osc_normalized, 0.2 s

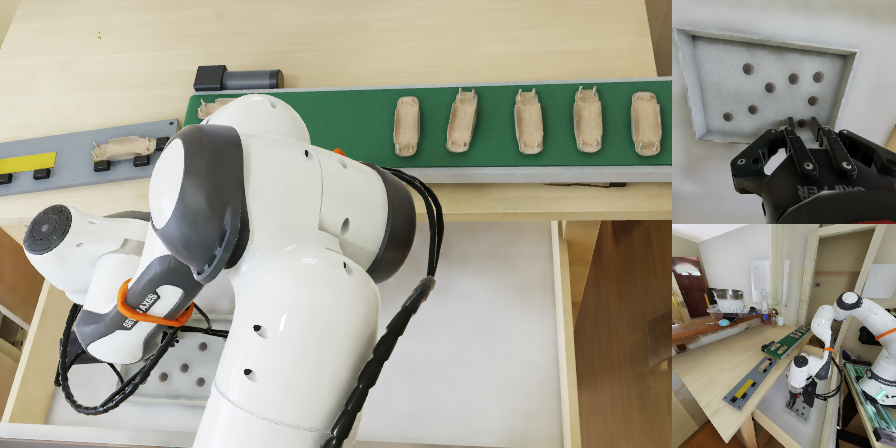R 467 196 -193, 0 0 -100, 17 99 0, 31. Camera -48 -193 848, 52 6 -85, -17 -97 -17

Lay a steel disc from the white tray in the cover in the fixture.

[0.001, -0.001, -0.002, 0.000, 0.000, 0.000, 0.35]
